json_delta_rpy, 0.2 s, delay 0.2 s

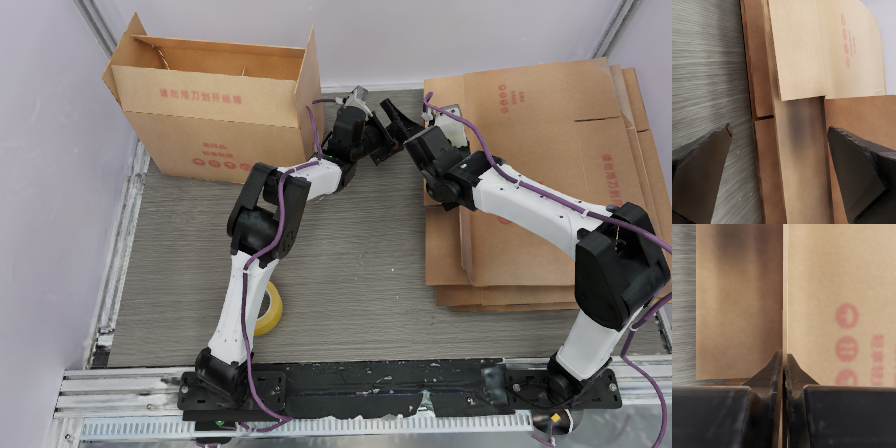R 392 -147 150, 73 -31 -61, -8 -92 38, 3. L 536 -53 94, 66 -69 -29, -13 -49 86, 79. Camera -148 64 963, 47 4 -88, 0 -100 -5

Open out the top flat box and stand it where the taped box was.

{"right": {"position": {"x": 0.5, "y": 0.5, "z": 0.0}, "rotation": {"roll": 0.7, "pitch": -0.2, "yaw": -0.2}, "grip": 0.00}, "left": {"position": {"x": 1.8, "y": -0.8, "z": -7.5}, "rotation": {"roll": -1.8, "pitch": 1.6, "yaw": 0.2}, "grip": 0.95}}
